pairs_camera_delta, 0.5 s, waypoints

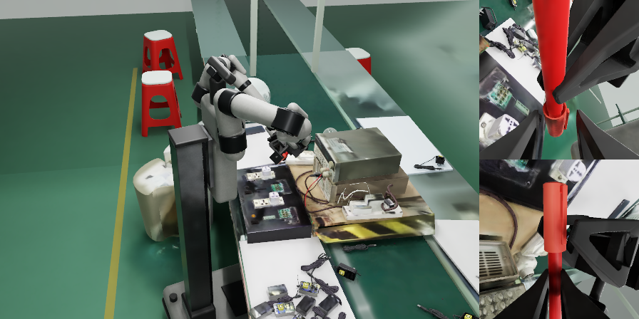R 208 -40 1837, 0 28 96, -68 -71 20, 10. L 175 -14 1851, 4 65 -76, -58 -61 -55, 32. Base. Camera 1277, 0 -83 -56

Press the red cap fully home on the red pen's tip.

R: position x=-4 y=+1 z=+0 rotation rx=-0.1 ry=-0.4 rz=+0.0 grip=-10 | L: position x=-20 y=-8 z=+25 rotation rx=+0.0 ry=+0.9 rz=+0.9 grip=+1 | base forward=+0 left=+0 turn_left=+0.0
